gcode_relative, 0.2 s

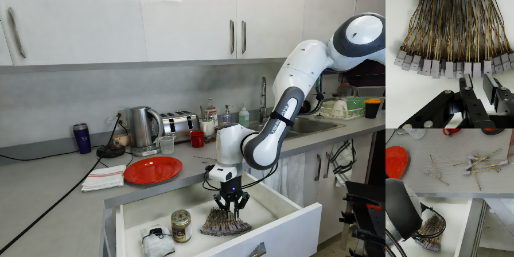R 570 144 -111, -5 9 -99, -84 -55 -1, 22. Camera 368 707 383, 51 -83 -24, -86 -51 -7

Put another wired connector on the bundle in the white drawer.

G91 G1 X2.3 Y-0.9 Z54.6 A-1.2 B0.4 C-11.5 S22.0
